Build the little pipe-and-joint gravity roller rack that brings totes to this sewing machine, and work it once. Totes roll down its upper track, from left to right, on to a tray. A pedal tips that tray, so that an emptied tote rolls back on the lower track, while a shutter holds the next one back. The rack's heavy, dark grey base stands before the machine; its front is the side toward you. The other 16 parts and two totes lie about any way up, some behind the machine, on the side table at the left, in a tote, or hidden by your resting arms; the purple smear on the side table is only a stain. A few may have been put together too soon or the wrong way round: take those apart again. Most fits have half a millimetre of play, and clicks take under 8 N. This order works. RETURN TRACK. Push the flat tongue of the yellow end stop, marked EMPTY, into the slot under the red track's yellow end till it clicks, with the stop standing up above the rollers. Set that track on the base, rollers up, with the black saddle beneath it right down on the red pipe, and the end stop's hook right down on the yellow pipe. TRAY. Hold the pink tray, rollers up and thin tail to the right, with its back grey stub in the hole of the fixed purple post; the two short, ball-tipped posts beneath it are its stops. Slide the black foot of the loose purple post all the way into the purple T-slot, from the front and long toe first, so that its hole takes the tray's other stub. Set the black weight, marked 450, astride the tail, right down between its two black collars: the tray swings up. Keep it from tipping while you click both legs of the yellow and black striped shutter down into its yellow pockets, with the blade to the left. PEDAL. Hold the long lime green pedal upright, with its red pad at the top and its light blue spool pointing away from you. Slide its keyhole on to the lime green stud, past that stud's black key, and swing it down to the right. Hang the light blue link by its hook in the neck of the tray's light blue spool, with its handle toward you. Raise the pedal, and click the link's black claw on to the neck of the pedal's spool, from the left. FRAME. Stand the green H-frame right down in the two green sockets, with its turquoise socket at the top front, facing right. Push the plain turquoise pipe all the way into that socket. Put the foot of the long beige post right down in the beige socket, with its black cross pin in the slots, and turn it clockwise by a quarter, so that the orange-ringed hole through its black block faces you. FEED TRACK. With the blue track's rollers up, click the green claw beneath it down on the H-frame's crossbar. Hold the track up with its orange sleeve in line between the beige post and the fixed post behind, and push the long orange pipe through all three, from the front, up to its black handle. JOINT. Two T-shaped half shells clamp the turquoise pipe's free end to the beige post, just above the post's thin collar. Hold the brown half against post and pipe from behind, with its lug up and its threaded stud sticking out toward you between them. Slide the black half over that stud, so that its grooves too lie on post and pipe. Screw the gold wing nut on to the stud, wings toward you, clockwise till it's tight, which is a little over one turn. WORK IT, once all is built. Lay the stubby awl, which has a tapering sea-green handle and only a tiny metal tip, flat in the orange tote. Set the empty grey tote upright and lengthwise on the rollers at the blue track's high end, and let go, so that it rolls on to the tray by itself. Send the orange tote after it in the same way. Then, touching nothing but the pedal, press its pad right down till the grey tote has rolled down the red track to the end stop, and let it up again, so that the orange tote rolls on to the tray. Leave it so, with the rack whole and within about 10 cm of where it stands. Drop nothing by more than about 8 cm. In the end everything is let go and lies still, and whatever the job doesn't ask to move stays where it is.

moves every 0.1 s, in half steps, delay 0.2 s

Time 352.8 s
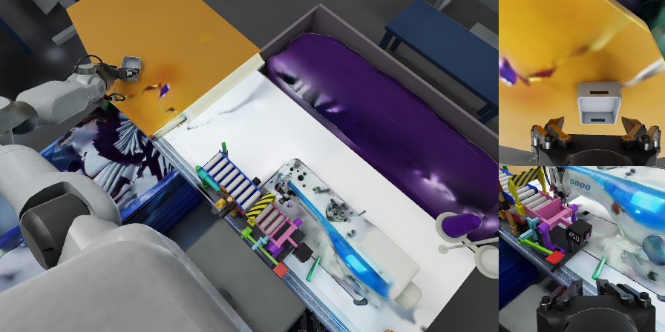C570 R539743234504566575600500494022e559620125 L384757448510569572401501513088e366651322

L496504498
hold
hold
hold
